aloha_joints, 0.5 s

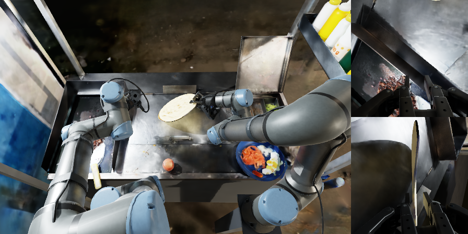R joints -58 -108 -131 16 111 -110, 514 -30 364, 38 67 -64, 31 56 77, 25. L joints -71 -69 -136 -46 93 72, 399 322 404, 29 15 -94, -76 -57 -32, 26. Camera -114 38 1181, 55 3 -83, 2 -100 -2
[-1.246, -1.202, -2.375, -0.803, 1.622, 1.257, 0.30, -1.015, -1.887, -2.286, 0.271, 1.944, -1.921, 0.28]

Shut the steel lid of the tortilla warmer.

[-1.144, -1.212, -2.348, -0.875, 1.600, 1.280, 0.30, -1.038, -1.947, -2.334, 0.370, 1.960, -1.938, 0.27]
